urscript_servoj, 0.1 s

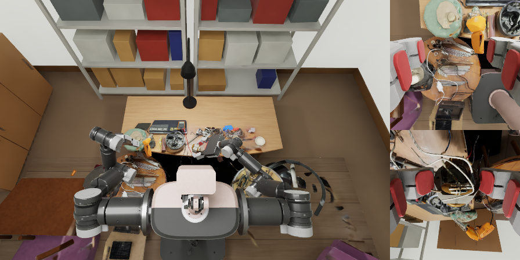R joints -70 103 -134 69 19 -59 -28, 482 -23 97, 23 53 -81, -93 38 -2, 50. L joints -125 -97 112 -127 -2 146 -24, 422 406 311, 30 -1 -96, -4 -100 0, 106. Camera -88 9 1494, 46 -1 -89, 0 -100 1
servoj([-1.2275, 1.8046, -2.3324, 1.2039, 0.3237, -1.0364, -0.4901]) # right
rq_move(136) # right
servoj([-2.1844, -1.6908, 1.9484, -2.2129, -0.0431, 2.5443, -0.4261]) # left
rq_move(0) # left

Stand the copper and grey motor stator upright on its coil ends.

servoj([-1.2379, 1.8034, -2.3382, 1.2231, 0.3097, -1.0402, -0.4815]) # right
rq_move(154) # right
rq_move(1) # left
